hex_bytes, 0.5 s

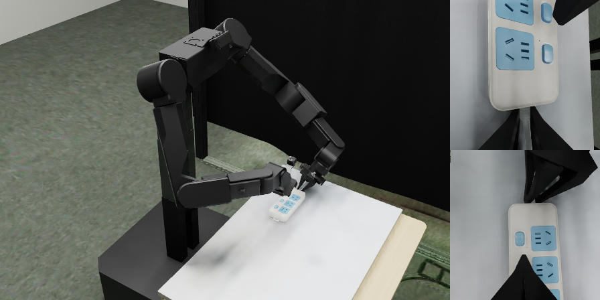R 221 1151 1405, 31 86 42, 81 -1 -58, 0. L 285 1193 1471, -57 80 -17, -75 -42 51, 11. Base. Camera 1209, 0 56 83, 100 0 0

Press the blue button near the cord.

8AB7CF88E83C7DC80CFFF7F87FE7FB8037F8802FFF800800800
